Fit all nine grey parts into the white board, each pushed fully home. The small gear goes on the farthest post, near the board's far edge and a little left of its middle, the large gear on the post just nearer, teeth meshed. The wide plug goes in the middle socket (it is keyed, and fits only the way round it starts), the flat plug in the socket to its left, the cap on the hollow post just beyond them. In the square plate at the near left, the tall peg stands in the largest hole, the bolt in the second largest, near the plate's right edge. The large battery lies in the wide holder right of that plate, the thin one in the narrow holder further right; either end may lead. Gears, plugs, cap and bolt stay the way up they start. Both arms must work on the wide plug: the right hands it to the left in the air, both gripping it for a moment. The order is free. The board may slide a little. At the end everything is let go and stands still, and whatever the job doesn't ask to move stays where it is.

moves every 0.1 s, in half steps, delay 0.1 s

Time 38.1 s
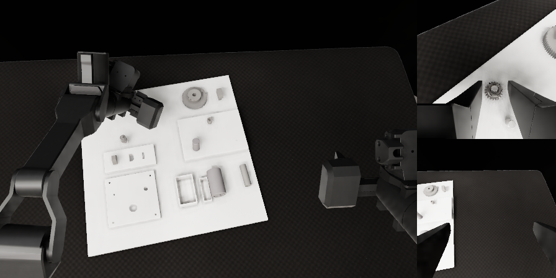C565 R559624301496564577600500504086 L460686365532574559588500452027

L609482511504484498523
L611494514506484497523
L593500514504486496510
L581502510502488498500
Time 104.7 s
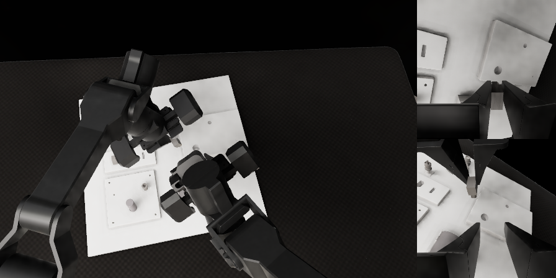C565 R499667316479560577582468547025 L481672329533592520582461542009

R593502494455524503525 L426542496486526515492
R593504494455526505513 L418544498484528518492
R593504492455524505500 L418544499484528518492
R591502491455524505500 L430538499486524515492
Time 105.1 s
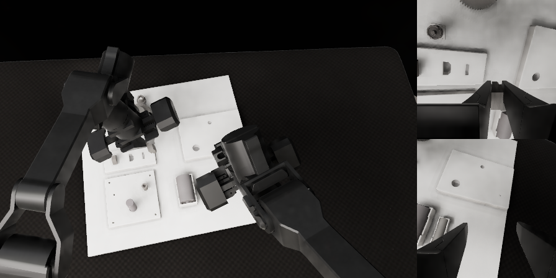C565 R518667315489581558591485539050 L466680329526596505591473530009

R591502491455524505500 L442534498489520511492
R579504492461522504500 L462524500493512507492
R567502493468518503500 L476518500495508506492
R545500497478512502500 L490510501
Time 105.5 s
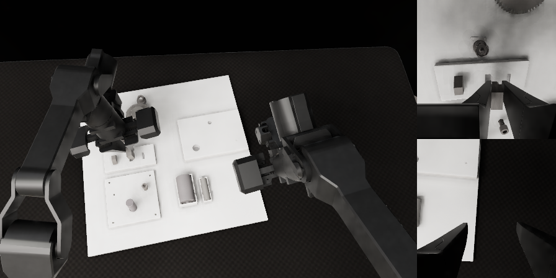C565 R535667313494594534597497526050 L456686328520598496596482520009

R528500497484508502500 L496504502
R512502499492504501500
hold
hold
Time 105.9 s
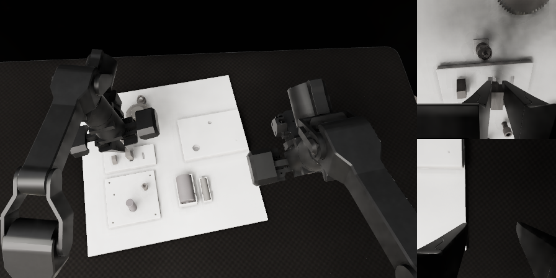C565 R540667313495597525598500521050 L455686328519598495597482519009

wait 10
L500506500
L496512500504500500492
L498514498
L498508500
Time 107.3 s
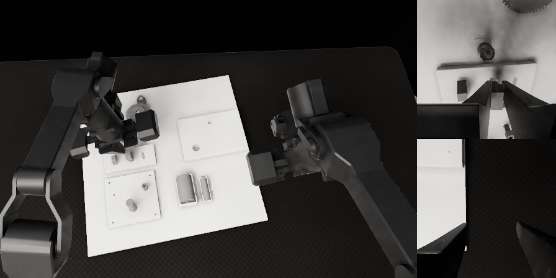C565 R540667313495597525598500521050 L455688328519598496597482519009

L496506504
L489504505
L492504503501498512492
L500502500504498523492
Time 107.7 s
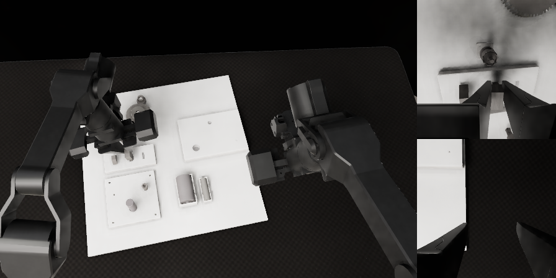C565 R540667313495597525598500521050 L455689329519598497597482519009

L500502498505498529492
L504504498503500526492
L502504500502500516492
L500500500501500506492
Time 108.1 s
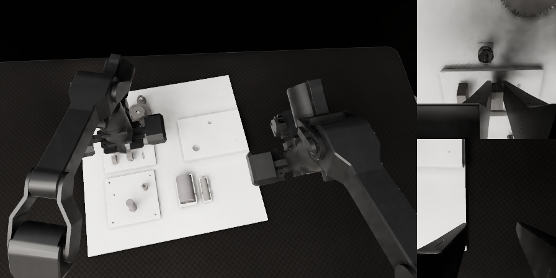C565 R540667313495597525598500521050 L455689329501600499598499518009

hold
hold
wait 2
L500506500
L500514500
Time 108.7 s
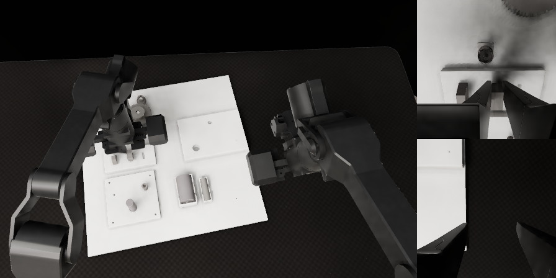C565 R540667313495597525598500521050 L455689329500600500598500519009

L500512500
L498506500
hold
hold
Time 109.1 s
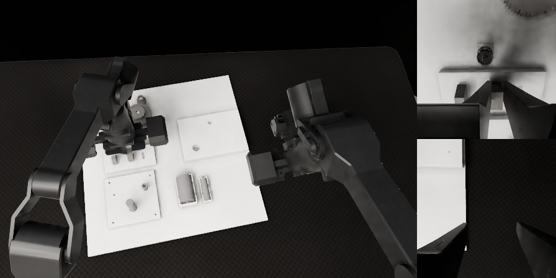C565 R540667313495597525598500521050 L455690329500600500598500519009

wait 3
L500500498500500500516
L500498498498500500516
L500498500500500500515
L500494502
L502482500
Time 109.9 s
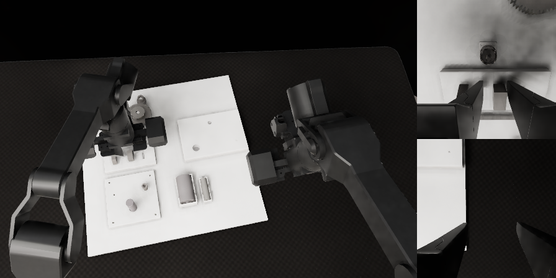C565 R540667313495597525598500521050 L455691328500600499598500519024

L502464500
L482442500506500501500
L460430496510502501500
L427436490516504504500
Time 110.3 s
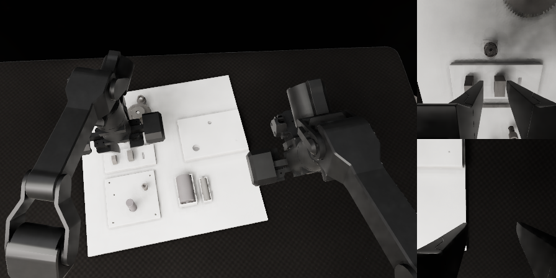C565 R540667313495597525598500521050 L452683328500600501598500519024

L407444488520504504500
L397454487522504504526
L399456487524504504526
L413464489520504504513
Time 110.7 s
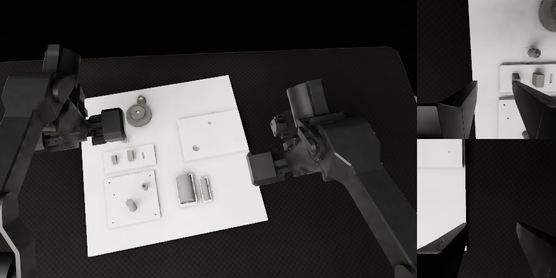C565 R540667313495597525598500521050 L434673326497599514599500517045

L429466491518504504500
L452476493512504501500
L468484497508502501500
L488490501
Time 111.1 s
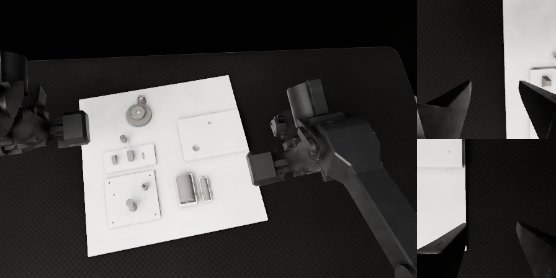C565 R540667313495597525598500521050 L420668325496597524599501515050

L498494500
L502496500
hold
L502496500
L502496500
hold
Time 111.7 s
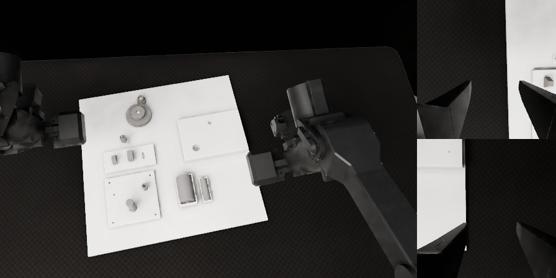C565 R540667313495597525598500521050 L419667325495597525599501515050

hold
hold
hold
hold
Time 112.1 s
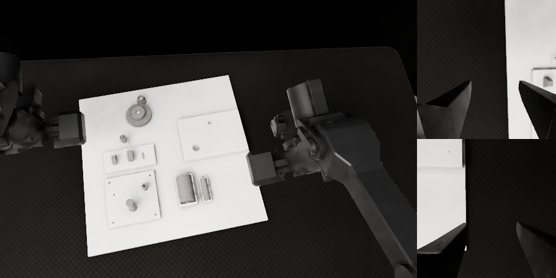C565 R540667313495597525598500521050 L419667325496597525599501515050

hold
hold
hold
hold
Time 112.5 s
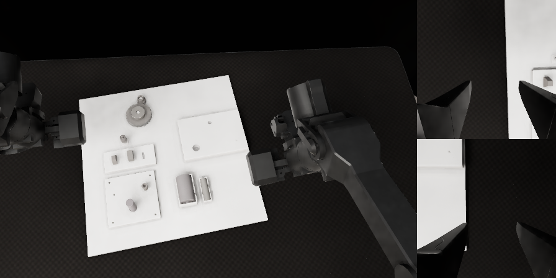C565 R540667313495597525598500521050 L419667325496597525599501515050

hold
hold
hold
hold
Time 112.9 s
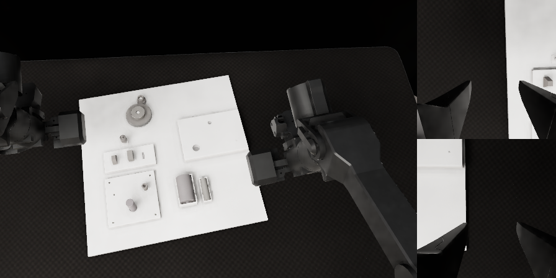C565 R540667313495597525598500521050 L419667325496597525599501515050

done
